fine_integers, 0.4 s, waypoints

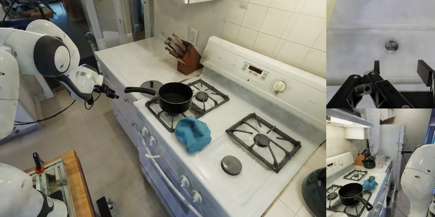R 462 546 -57, 64 2 -77, -4 100 0, 60. Camera 277 -335 634, 39 60 -70, 84 -54 0
46177,54611,-5704,-503,24478,136,5993

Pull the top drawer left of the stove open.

51806,54832,-13556,-496,24487,178,6011
